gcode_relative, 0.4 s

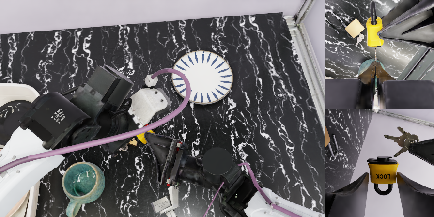R 275 -17 186, 42 89 -20, -9 26 96, 47. L 271 37 230, 22 -41 -89, -89 -46 -1, 2. Camera 55 -33 847, 41 -2 -91, -9 -100 -1

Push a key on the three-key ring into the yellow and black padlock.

T1 G91 G1 X-1.2 Y1.7 Z-0.2 A0.0 B-0.1 C0.1 S0.4
T2 G91 G1 X-0.1 Y-1.2 Z-4.0 A0.2 B0.1 C-0.5 S0.0
